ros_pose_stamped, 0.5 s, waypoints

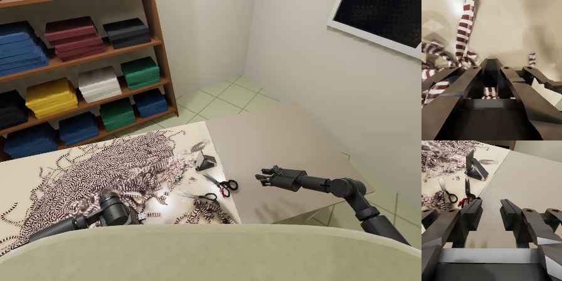R 544 -224 176, 53 49 -70, 67 -74 -1, 31. L 353 346 21, 1 0 -100, -91 -41 -1, 0. Base. Camera 120 0 943, 64 2 -77, 0 -100 -2
right_pose: {position: {x: 0.5442, y: -0.2244, z: 0.1764}, orientation: {x: -0.859, y: -0.331, z: -0.363, w: 0.143}}
right_gripper: {position: 0.0314}
left_pose: {position: {x: 0.3526, y: 0.3456, z: 0.0211}, orientation: {x: -0.841, y: 0.542, z: -0.005, w: 0.001}}
left_gripper: {position: 0.0000}
base: {forward: 0.0000, left: 0.0000, turn_left: 0.000}

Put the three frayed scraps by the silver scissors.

right_pose: {position: {x: 0.5442, y: -0.2244, z: 0.1764}, orientation: {x: -0.859, y: -0.331, z: -0.364, w: 0.144}}
right_gripper: {position: 0.0317}
left_pose: {position: {x: 0.3526, y: 0.3458, z: 0.0182}, orientation: {x: -0.841, y: 0.542, z: -0.005, w: 0.001}}
